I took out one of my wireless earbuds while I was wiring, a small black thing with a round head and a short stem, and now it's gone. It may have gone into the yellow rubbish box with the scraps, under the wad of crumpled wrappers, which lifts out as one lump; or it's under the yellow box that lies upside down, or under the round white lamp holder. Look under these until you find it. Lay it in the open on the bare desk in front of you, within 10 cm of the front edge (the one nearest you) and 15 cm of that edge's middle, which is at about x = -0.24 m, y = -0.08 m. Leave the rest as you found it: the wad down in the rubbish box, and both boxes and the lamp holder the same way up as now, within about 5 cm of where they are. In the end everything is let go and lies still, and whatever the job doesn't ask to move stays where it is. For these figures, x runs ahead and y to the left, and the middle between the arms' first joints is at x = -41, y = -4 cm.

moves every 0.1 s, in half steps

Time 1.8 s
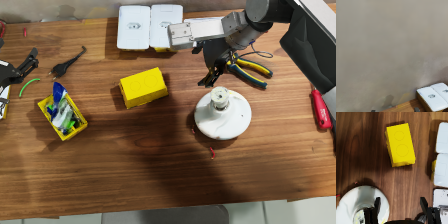C574 R518709338461592494485500599071e592652277 L424686340531526592595498468071e426711214

R405542515501466488500
R428532510502476492500
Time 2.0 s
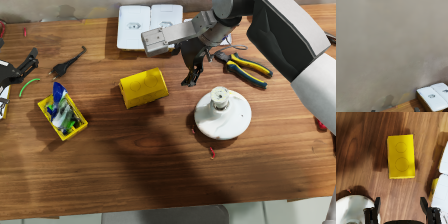C574 R506715340466594489470500595071e579650284 L424686340531526592595498468071e426711214

R464516508502488496500
R488506501e484490507
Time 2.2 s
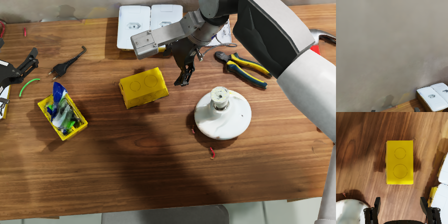C574 R502716340468594488467500594071e575649286 L424686340531526592595498468071e426711214

hold
hold
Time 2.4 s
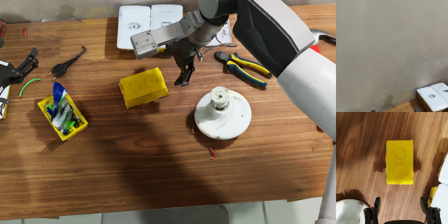C574 R503716340468594489467500594071e575649286 L424686340531526592595498468071e426711214

hold
hold
R474510493
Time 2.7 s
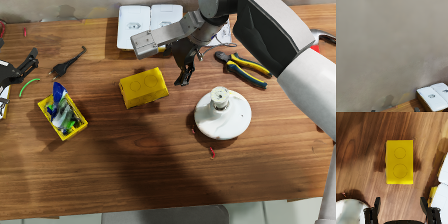C574 R502716340468594489467500594071e574649286 L424686340531526592595498468071e426711214

R447520485
R426530474
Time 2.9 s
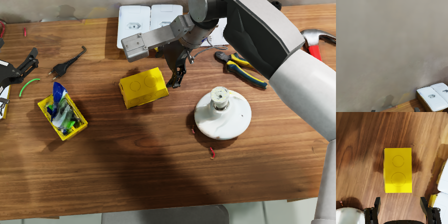C574 R496718339468594489467500595071e572650287 L424686340531526592595498468071e426711214

R420534470e455500510
R437546475e460502508
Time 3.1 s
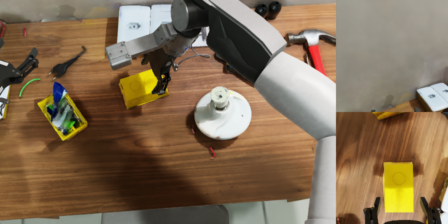C574 R488722336467594489467500594071e567650288 L424686340531526592595498468071e426711214

R461554486500500498500
R481550491
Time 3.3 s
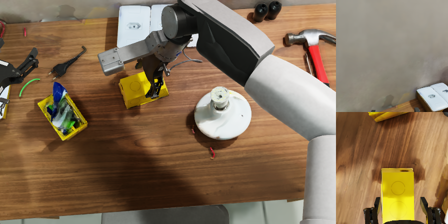C574 R485726336467594489467499594071e565651288 L424686340531526592595498468071e426711214

R494544492
R500532498
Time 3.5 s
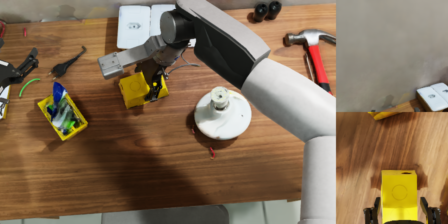C574 R485731335467594489467500595071e564653288 L424686340531526592595498468071e426711214

R500524498e492494502
R498514498e494490502
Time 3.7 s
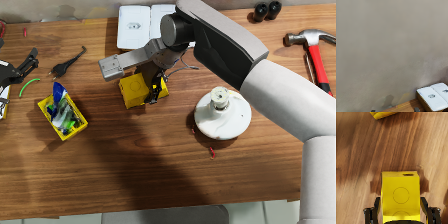C574 R484733334467594488468500595071e563653288 L424686340531526592595498468071e426711214

R502504502
hold
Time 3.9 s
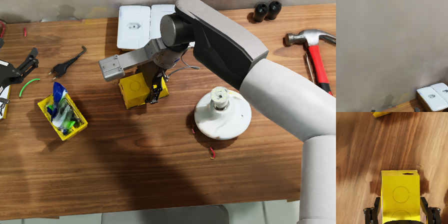C574 R485733334467594488467500595071e563653288 L424686340531526592595498468071e426711214

hold
hold
R500500500500500498460
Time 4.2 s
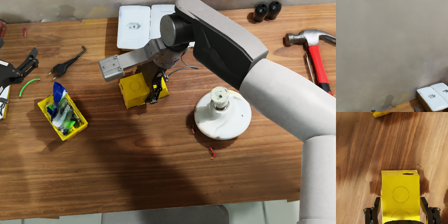C574 R485733334468594489467500595067e563653288 L424686340531526592595498468071e426711214

R500500500500500498460
R500500500500500500460
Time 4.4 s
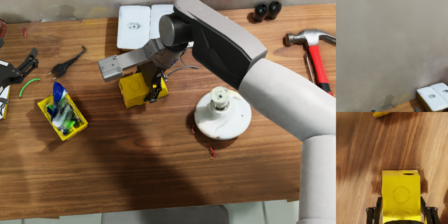C574 R484733334468594489467500594063e563653288 L424686340531526592595498468071e426711214

R500500500500500500460
R500500500500500500460
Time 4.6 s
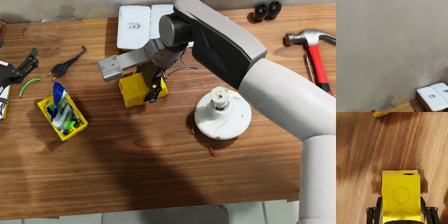C574 R484733334468594489467500594063e563653288 L424686340531526592595498468071e426711214

R500470500
R500440500
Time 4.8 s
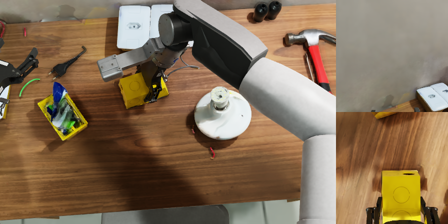C574 R484730334468594488467501594063e564651288 L424686340531526592595498468071e426711214

R523418515500504504490
R549416523500508508490
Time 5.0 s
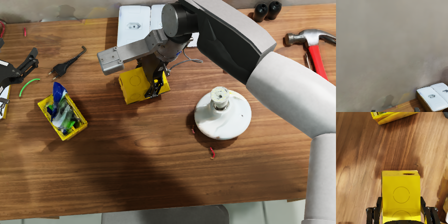C574 R485724334467594488467501595063e565648288 L424686340531526592595498468071e426711214

R584436537499514512490
R600456543497518514490
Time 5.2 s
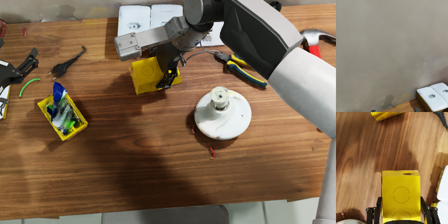C574 R496716339462592489473500596063e574645286 L424686340531526592595498468071e426711214

R609468546497518514490e571482476
R605466544497516516490e561480477
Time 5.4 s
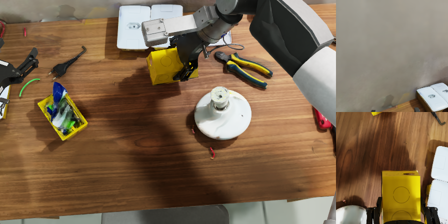C574 R506713343456589490478500598063e581644284 L424686340531526592595498468071e426711214

R588474537499514510490
R568482528498512508490
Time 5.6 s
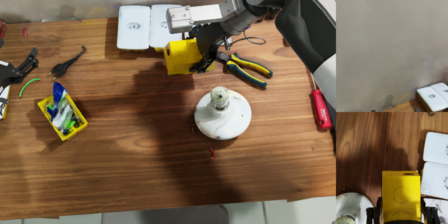C574 R514710346452587491483500599063e585643282 L424686340531526592595498468071e426711214

R531490512500506504490
R512496505
